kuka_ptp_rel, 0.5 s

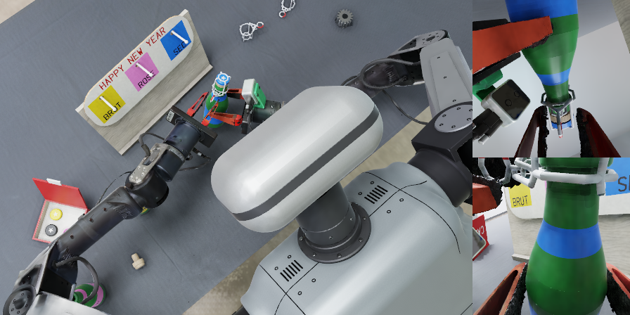R joints -14 135 -59 23 46 -61, 393 -80 104, 78 62 -1, 60 -76 -25, 52. L joints -10 146 -57 86 25 137, 386 -56 178, 35 -90 -26, 93 30 21, 22. Camera 90 121 1064, 18 -15 -97, -64 -76 0

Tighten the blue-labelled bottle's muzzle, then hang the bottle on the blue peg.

R: PTP_REL {A1 0.07, A2 -0.20, A3 -0.01, A4 -0.11, A5 -0.10, A6 0.25}
R: GRIP(10.3)
L: PTP_REL {A1 -0.23, A2 -2.56, A3 1.91, A4 -0.37, A5 -0.63, A6 0.20}
L: GRIP(21.7)
